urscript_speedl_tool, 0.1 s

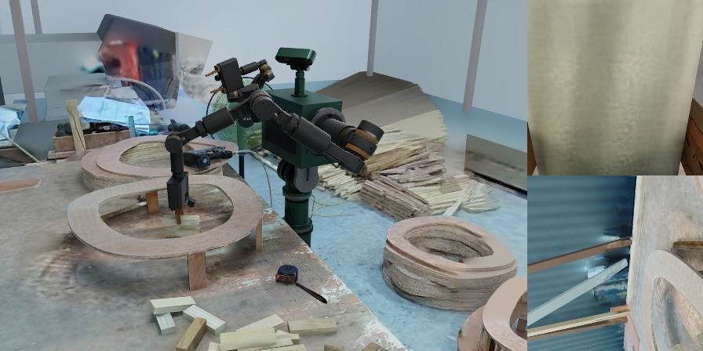R -242 375 2253, -84 26 -48, 23 97 11, 72. L -288 721 1545, 1 100 -6, -4 -6 -100, 38. Base. Head 30 45. Camera 841, 0 34 94, 100 0 0

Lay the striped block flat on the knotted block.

speedl(in_tool([0.000, 0.000, 0.000, 0.00, 0.00, 0.00]), a=5) # right
rq_move(0) # right
speedl(in_tool([-0.010, -0.235, 0.113, 0.22, 0.00, 0.19]), a=5) # left
rq_move(255) # left
set_base([0.000, 0.000, -0.01])
set_head([0.00, 0.00])
